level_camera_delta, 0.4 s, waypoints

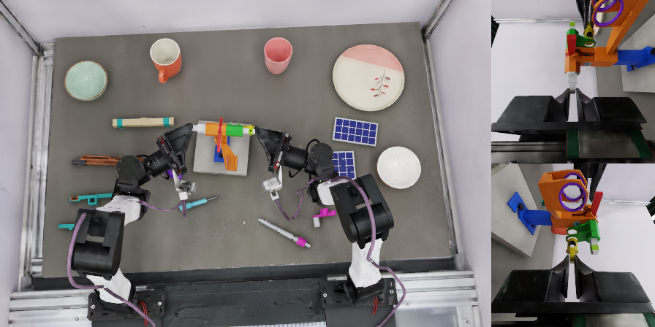R 27 1307 433, -95 1 31, -1 -100 -2, 9. L -145 1265 426, 86 -1 50, 1 100 1, 12. Camera 1441, 0 97 26, 100 0 0

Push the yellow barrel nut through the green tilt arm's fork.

R490501501500501500491 L500500500500500500488
